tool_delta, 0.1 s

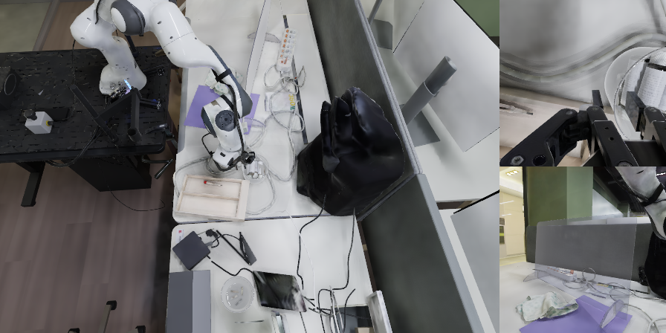R -35 1067 539, 11 99 4, 99 -11 12, 30. Camera 1150, 0 89 45, 100 0 0

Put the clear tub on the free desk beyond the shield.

R496500513499497500499
